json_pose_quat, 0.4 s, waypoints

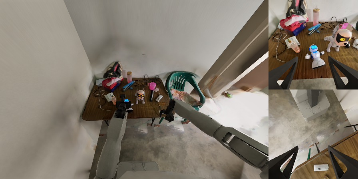R 494 -261 64, -35 20 -92, 47 88 1, 89. L 604 151 220, 85 1 -53, 1 -100 -1, 88. Base. Camera 158 58 865, 69 -1 -73, 0 -100 1
{"right": {"position": [0.494, -0.261, 0.064], "rotation": [0.198, -0.236, -0.950, -0.055], "gripper": 0.089}, "left": {"position": [0.604, 0.151, 0.220], "rotation": [0.004, -0.875, -0.002, -0.484], "gripper": 0.088}, "base": [0.000, 0.000, 0.000]}

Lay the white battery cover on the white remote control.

{"right": {"position": [0.502, -0.273, 0.068], "rotation": [0.188, -0.210, -0.959, -0.039], "gripper": 0.090}, "left": {"position": [0.603, 0.153, 0.219], "rotation": [0.005, -0.876, -0.002, -0.482], "gripper": 0.090}}
